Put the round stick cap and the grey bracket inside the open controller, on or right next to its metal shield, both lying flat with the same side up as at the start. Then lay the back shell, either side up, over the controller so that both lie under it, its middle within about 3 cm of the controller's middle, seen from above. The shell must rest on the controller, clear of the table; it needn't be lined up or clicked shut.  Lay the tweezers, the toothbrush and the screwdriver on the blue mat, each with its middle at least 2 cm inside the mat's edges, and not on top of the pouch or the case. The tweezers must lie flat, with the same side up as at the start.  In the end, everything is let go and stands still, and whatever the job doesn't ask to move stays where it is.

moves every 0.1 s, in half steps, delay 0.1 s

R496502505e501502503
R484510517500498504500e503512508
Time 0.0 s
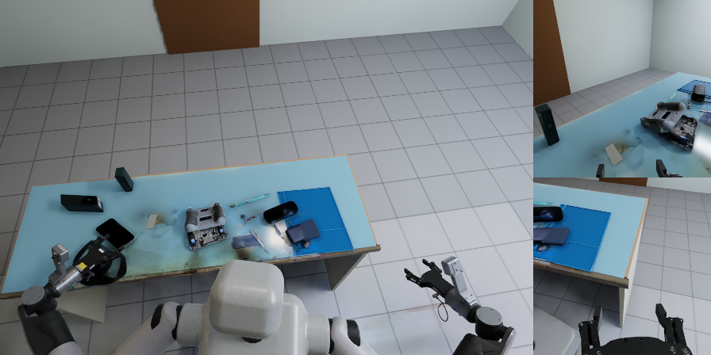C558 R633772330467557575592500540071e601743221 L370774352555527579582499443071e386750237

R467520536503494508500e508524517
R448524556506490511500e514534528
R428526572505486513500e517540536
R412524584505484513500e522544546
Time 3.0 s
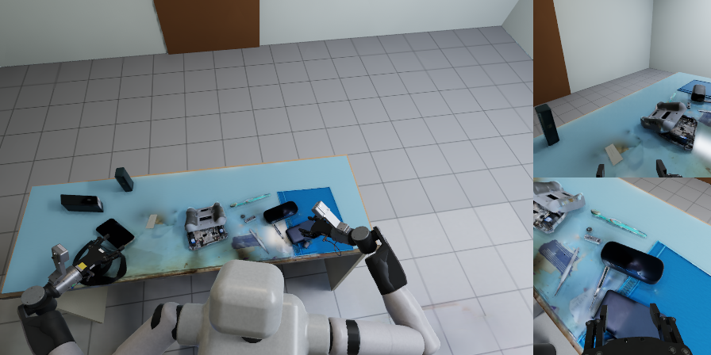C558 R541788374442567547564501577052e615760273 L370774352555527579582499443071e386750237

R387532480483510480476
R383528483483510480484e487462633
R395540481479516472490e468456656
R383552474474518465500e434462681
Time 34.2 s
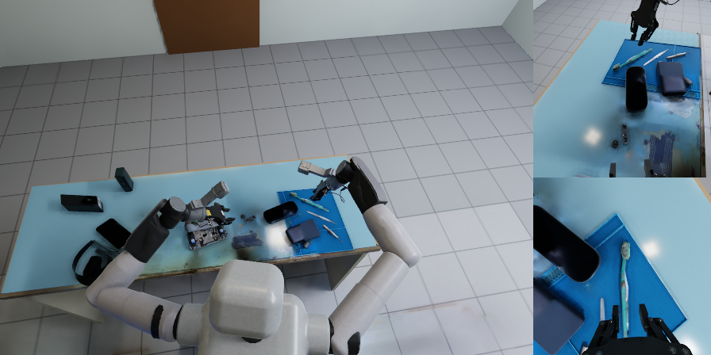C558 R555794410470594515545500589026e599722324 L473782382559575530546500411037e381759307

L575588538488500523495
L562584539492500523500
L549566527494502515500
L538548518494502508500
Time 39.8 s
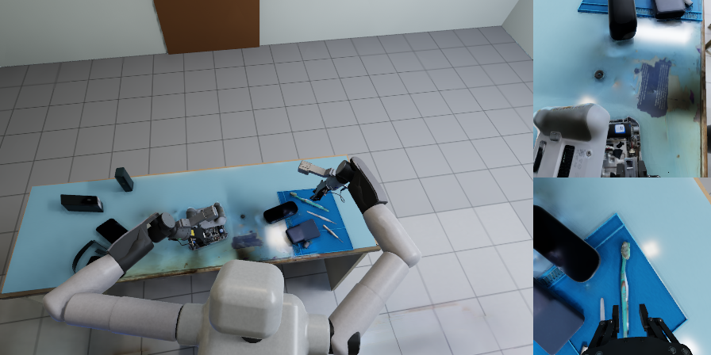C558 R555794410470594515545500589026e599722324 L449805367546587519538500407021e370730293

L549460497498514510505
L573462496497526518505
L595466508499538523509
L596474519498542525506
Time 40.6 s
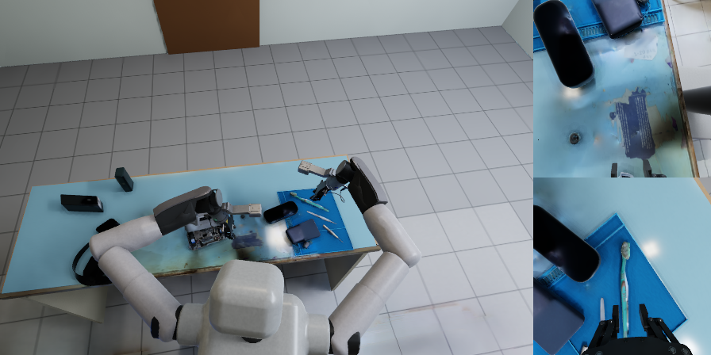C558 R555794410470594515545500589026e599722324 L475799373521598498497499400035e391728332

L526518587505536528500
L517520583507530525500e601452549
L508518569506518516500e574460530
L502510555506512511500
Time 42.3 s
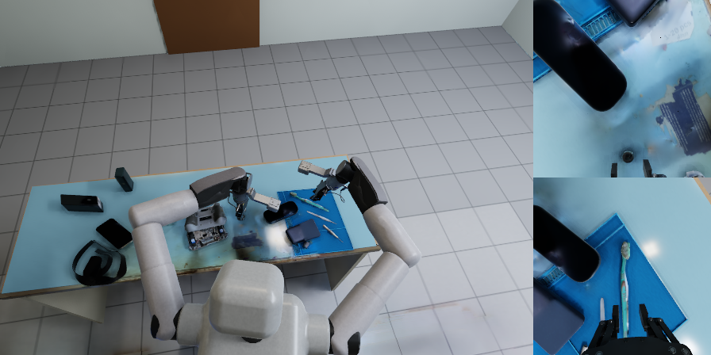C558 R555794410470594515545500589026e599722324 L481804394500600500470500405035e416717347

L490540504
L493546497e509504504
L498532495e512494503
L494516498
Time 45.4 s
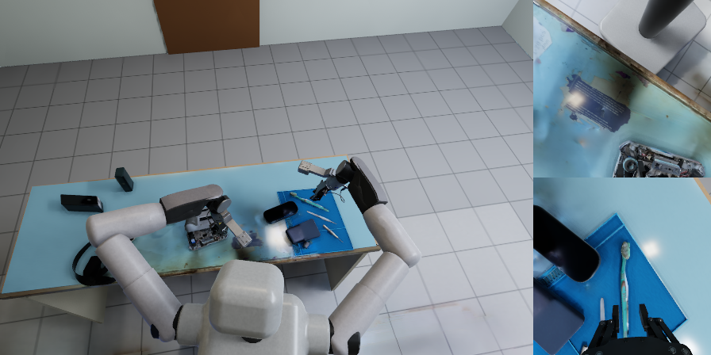C558 R555794410470594515545500589026e599722324 L461797370500600501423500436018e396702330

L412518493500538500490
L416522503500532500490
L431526508498520499490
L442528508498510499490e467540475
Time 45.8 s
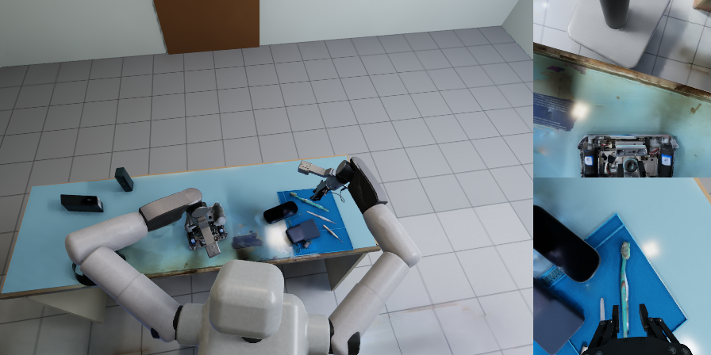C558 R555794410470594515545500589026e599722324 L444801369499600500409500459018e386705321

L468528504e479536487
L489530495
L501522494
L500516496
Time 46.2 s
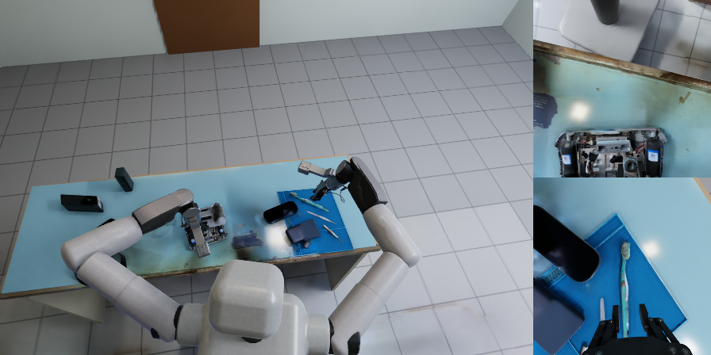C558 R555794410470594515545500589026e599722324 L438805370499600501407500462018e382710319

L500510496498500499514
L500504496498500499508
L501504494498500499506
L500504496
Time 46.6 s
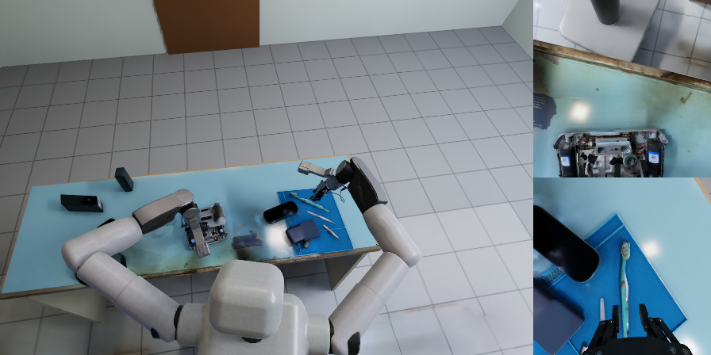C558 R555794410470594515545500589026e599722324 L438805370500600501407500462026e382711319

L500504496
L500504496
L500504496
L502504496
L502504496
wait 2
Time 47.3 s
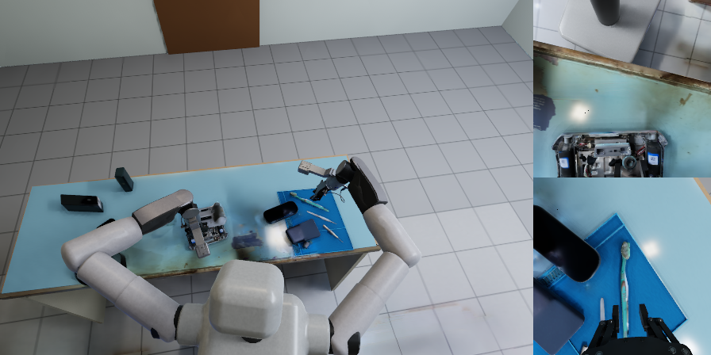C558 R555794410470594515545500589026e599722324 L438806370500600500408500462026e382711318

hold
R484498497501494498500 L501482494502500501500
R466496492503486497500 L499464491506500502500
R438490487506470492508 L491452481519506506500
R421488486509460489508 L483452469529512508500
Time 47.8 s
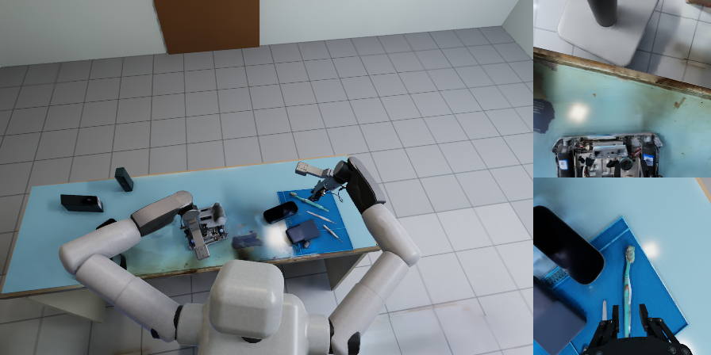C558 R552793409471594515539498592027e598722324 L437803368498600503407499463026e380712315

R409486485512454488512 L461460470535518509500
R408488482514450488508 L441466486541522511500
R406490480515446489511 L426472495534524506500
R408492480517444490507 L420474499530526502500
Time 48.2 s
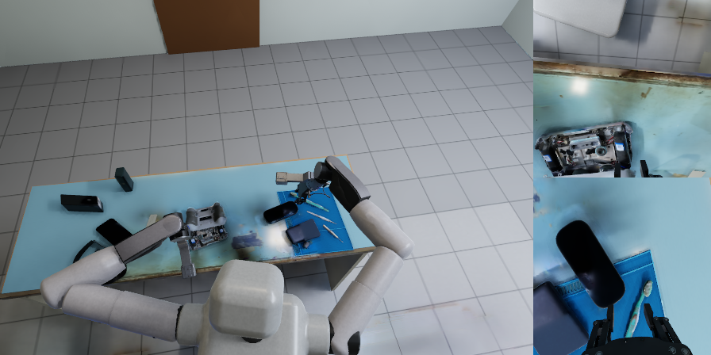C558 R535791407474595515507487599041e593718328 L427796363491596528403498477026e371722295

R412494482518444493510 L409474505516524498500
R414494483518444494507 L404472505502526496500e507540418
R416498482519444495510 L405476508495520496500e503498453
R416500484520444498507 L408486502493514501500
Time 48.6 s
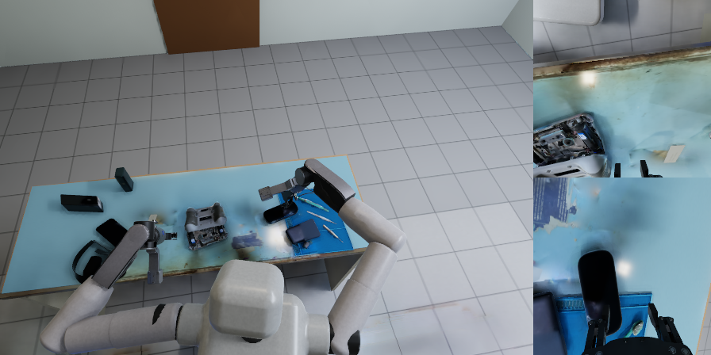C558 R518790403472595517467474591052e588717331 L410791364499593536400500498026e369739274

R416500482519444502510 L434490502497508501500
R416502482518444503507e472496514 L456492501
R415506479519444506500 L476502494
R417508480519444506500 L489506495e500474496
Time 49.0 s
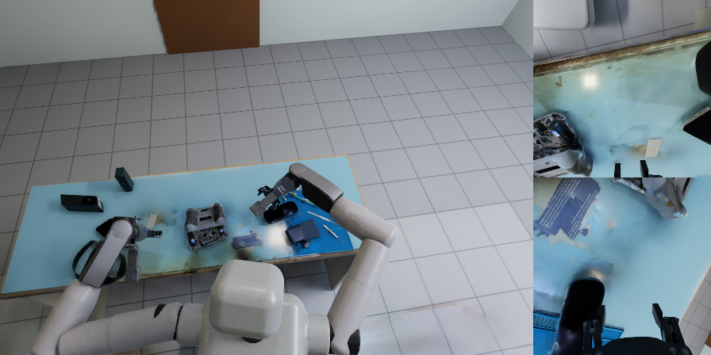C558 R502790401464591518435462566062e583716334 L398788364501594535400500504026e369733269

R417508480516446509500 Le499482497
R415512481515446511500
R412514482514448513500
R409518479512448512500
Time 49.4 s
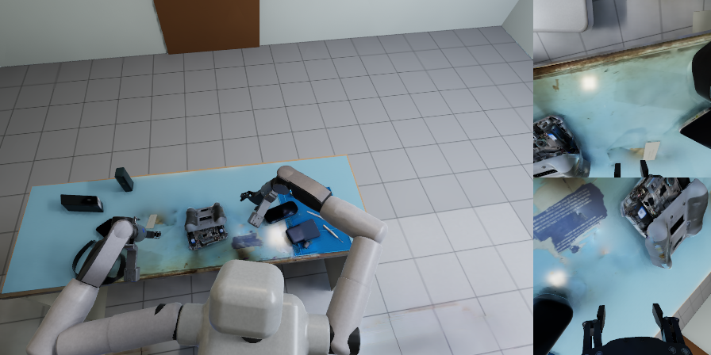C558 R485791397452587512419450530062e576719337 L397789364501594534400500504026e369730269

R413518480508452512500e442544523 L499496502
R416518482506458511500e439546520 L499496502
R430514485504472510500
R445512485501482507500 Le501484498
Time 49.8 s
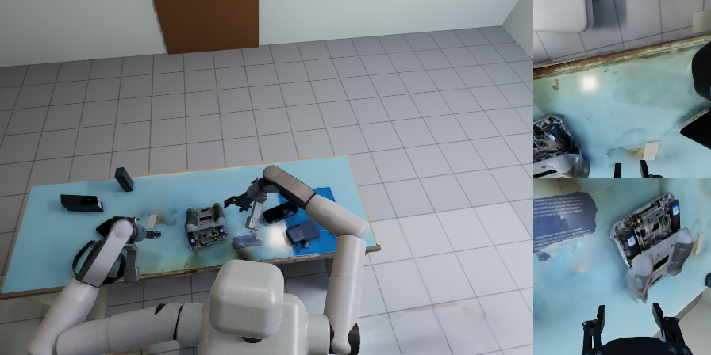C558 R470794394443582501418443500062e566725341 L397789364501594534400500504026e369730269

R471506492500492504500 Le501484498
R486504496 L498506495
R494500498 L501504498
R496500498
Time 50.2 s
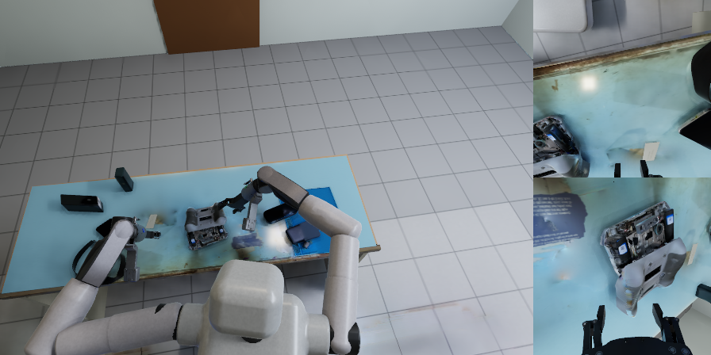C558 R465795393441581499419441495062e562728342 L397789364501594534400500504026e369728269

R496500498
R496500498
R496500498
hold
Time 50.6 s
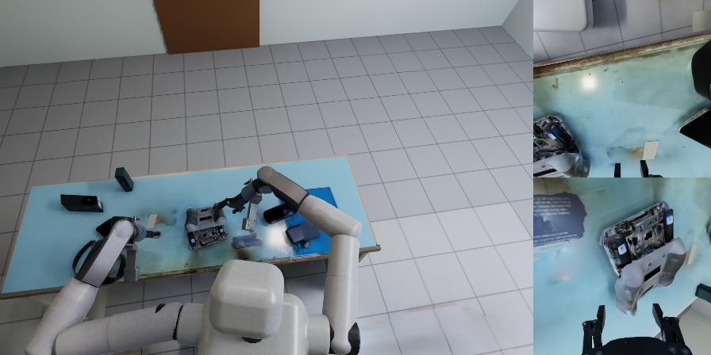C558 R465795393441581498419441495062e562728342 L397789364501594535400500504026e369728269

hold
hold
hold
R490516498
R480532496
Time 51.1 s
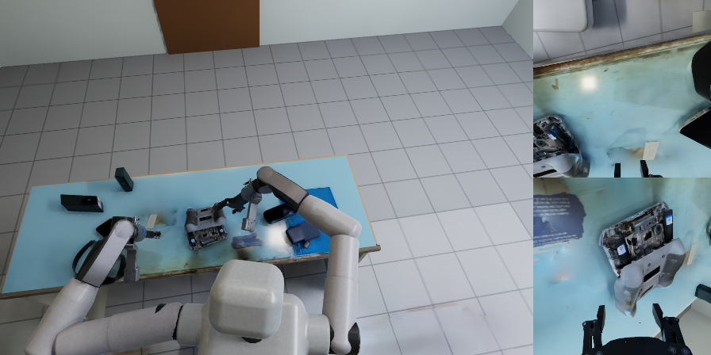C558 R464795393441581499420441495062e561728342 L397789364501594534400500504026e369728269

R477540492
R478540495
R486526498
R493514497
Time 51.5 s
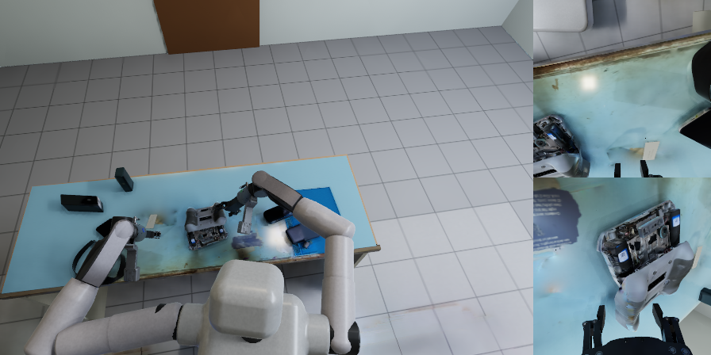C558 R460802392441580498420441495062e558731343 L397789364501594535400500504026e369728269

R498506499
R498506499
R500506500501502498460
R500504500501502498460
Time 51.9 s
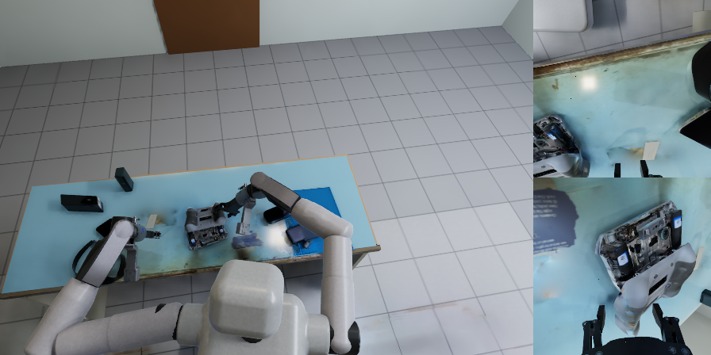C558 R459803392441580499420441495057e557732343 L397789364501594535400500504026e369728269

R501502498501500498460e501510498
R503502499501500498462e503510499
R501502498498500499462
R503502497498500499462
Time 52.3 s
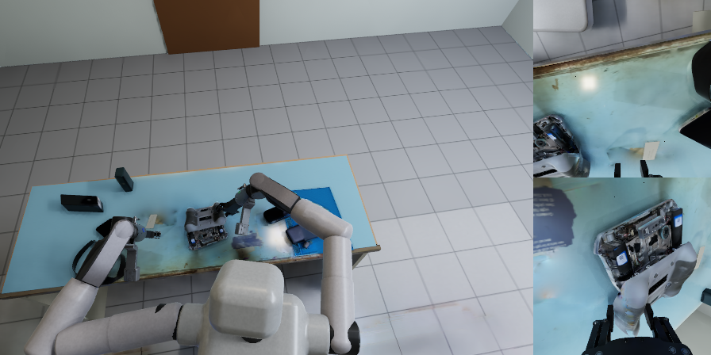C558 R458803392441581499419441496040e557733343 L397789364501594535400500504026e369728269

R504502500
R504502502
R502502501
hold
hold
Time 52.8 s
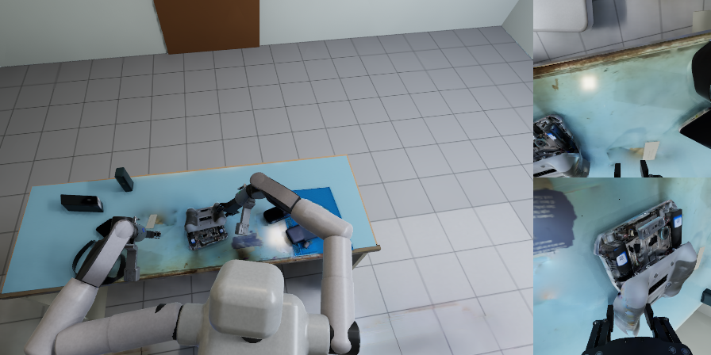C558 R459803392441581499419441496040e557733343 L397789364501594535400500504026e369728269

R503488499
R502472496
R501468487506496502490
R496468479511492509490
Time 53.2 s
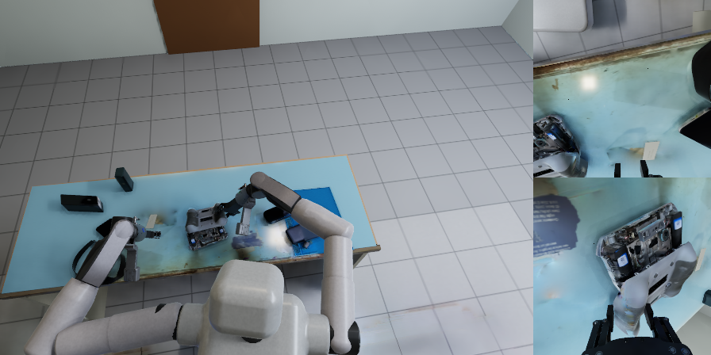C558 R460801391442582499419442495040e558732343 L397789364501594535400500504026e369728269

R497480472518486514490
R498488475522484516490
R496494474522484516490
R497498472519482517490
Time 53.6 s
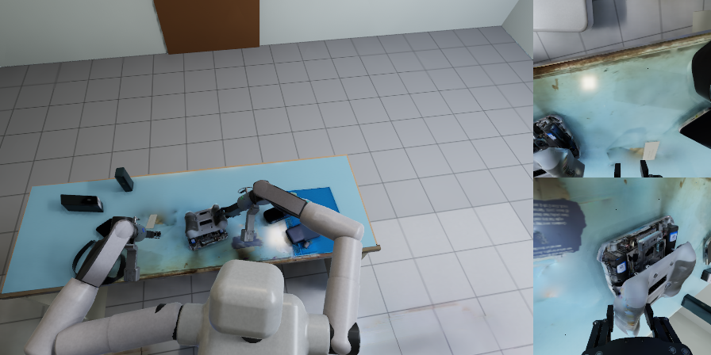C558 R460799387436577504424438479040e566732341 L397789364501594535400500504026e369728269

R497502466513486514490
R500508465509492510490e531528487
R497514472504496506490e519526491
R494518482
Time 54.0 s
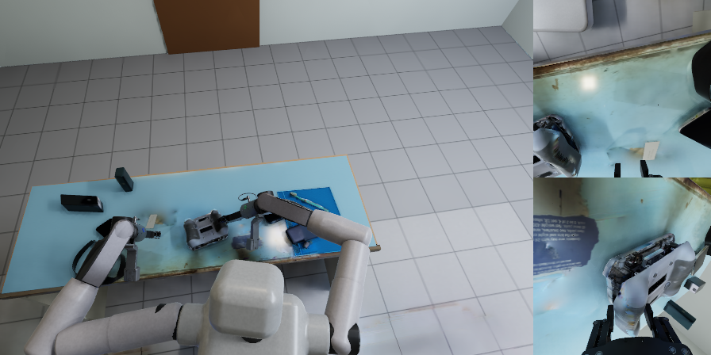C558 R460801382431572506431436466039e573736339 L397789364501594535400500504026e369728269

R496512490
R497510492
R498506495497498501525
R500504496497498501525
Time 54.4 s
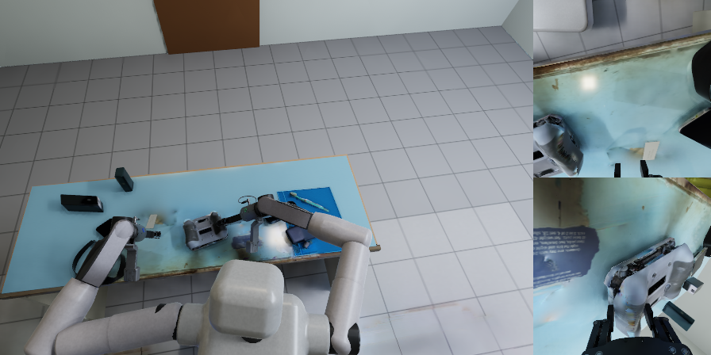C558 R459803380430571506432435466040e574738339 L397789364501594535400500504026e369728269

R499500497499500502522
R496496498499500502507
R496496498
R496496498
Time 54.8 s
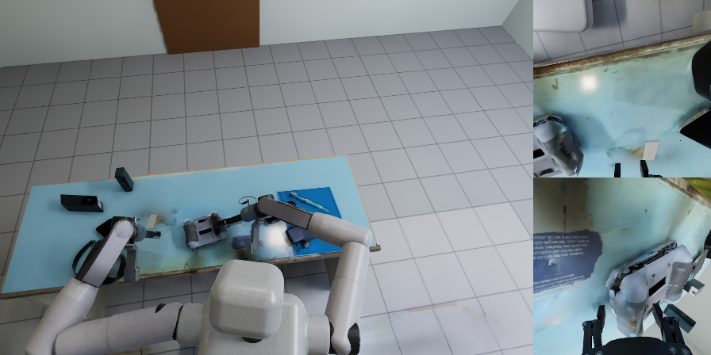C558 R460804380430571505432435466063e574739339 L397789364501594535400500504026e369728269

R496496500
R497496501
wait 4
R512482498
R525466498
R532438503
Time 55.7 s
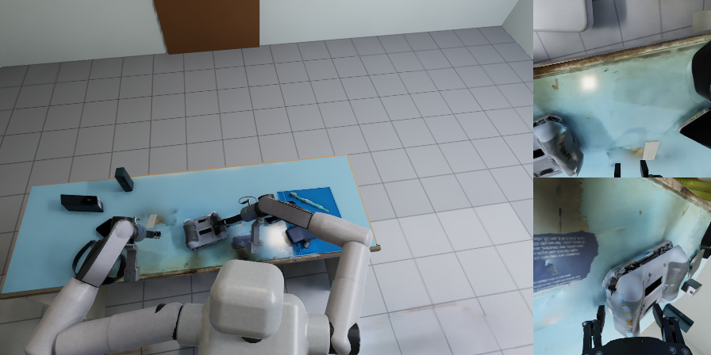C558 R460801379429571504432434466063e575737338 L397789364501594535400500504026e369728269

R527418503
R516424504
R507442505
R504472502
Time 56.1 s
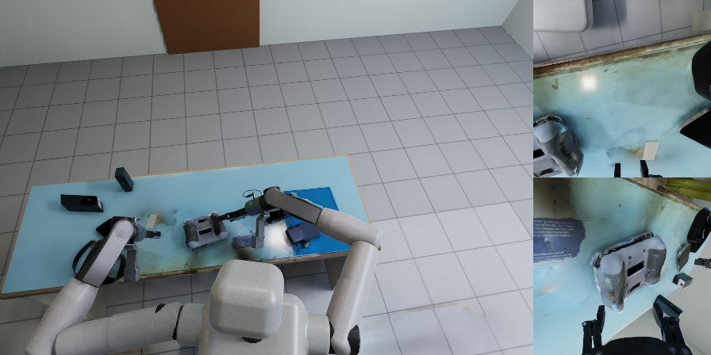C558 R464788379429571504432434467063e579731337 L397789364501594535400500504026e369728269

R504488502
R504500500
hold
hold
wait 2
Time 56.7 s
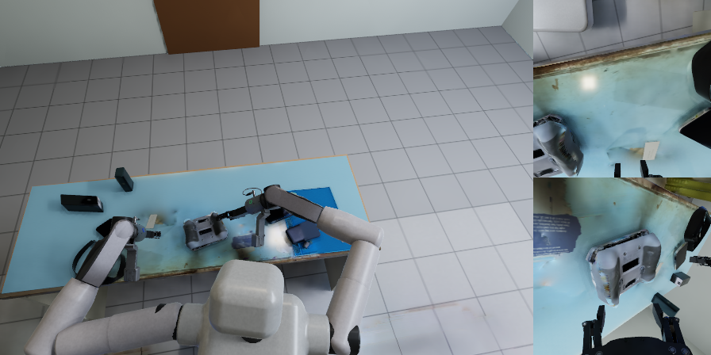C558 R464785379429571505432435466063e579729337 L397789364501594535400500504026e369728269

hold
hold
hold
hold
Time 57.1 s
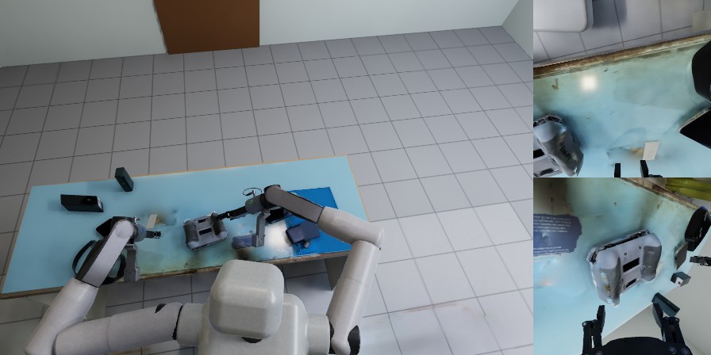C558 R464785379429571505432435466063e579729337 L397789364501594535400500504026e369728269

hold
hold
hold
hold
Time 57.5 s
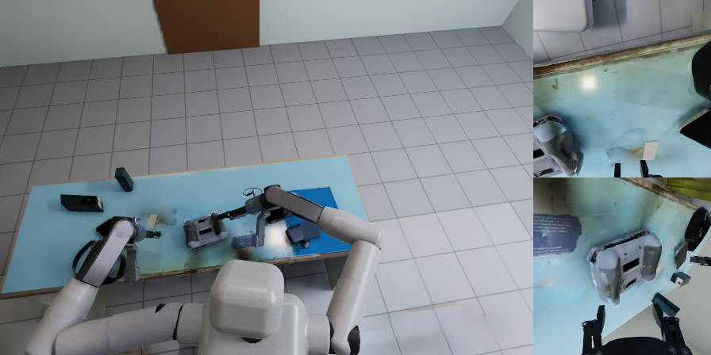C558 R464785379429571505432435466063e579729337 L397789364501594535400500504026e369728269

hold
hold
hold
hold
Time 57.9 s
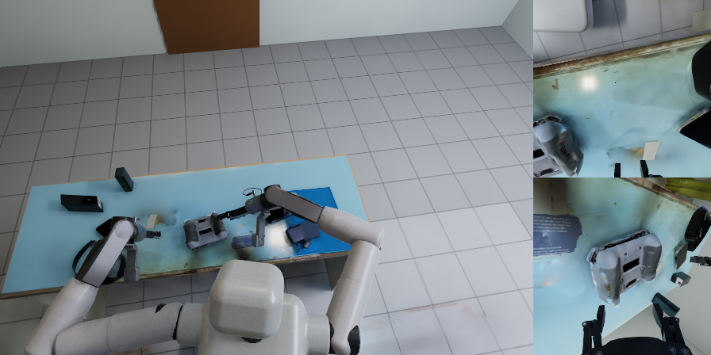C558 R464785379429571505432435466063e579729337 L397789364501594535400500504026e369728269

done
